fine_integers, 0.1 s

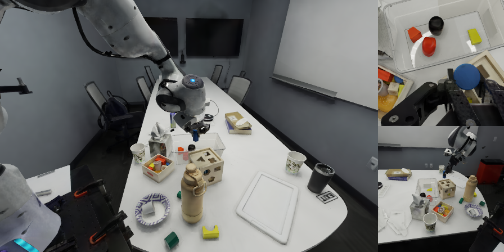R 646 -20 260, 39 31 -87, 60 -80 -2, 29. Camera 158 -478 657, 61 64 -46, 72 -69 0
64569,-1985,26017,-27280,-9008,-7180,2909

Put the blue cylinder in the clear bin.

72427,2420,19421,-26567,-10357,-6974,28
